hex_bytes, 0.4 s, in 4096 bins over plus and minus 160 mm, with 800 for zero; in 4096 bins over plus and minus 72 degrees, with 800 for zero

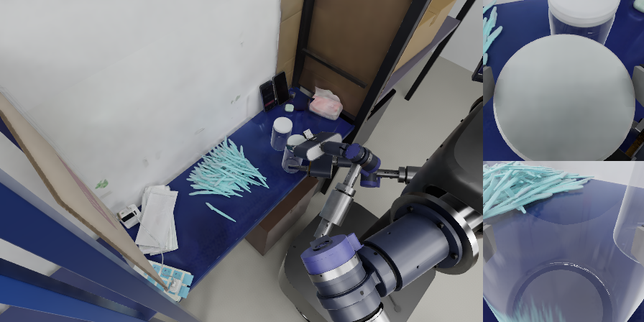R 223 1101 712, -93 27 26, 27 -1 96, 84. L 225 981 711, -40 68 62, 85 1 53, 86. Camera 1160, 0 84 54, 100 0 0

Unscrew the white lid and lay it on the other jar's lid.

8078037F58008008001C18F38258577FB7FD7FA17D
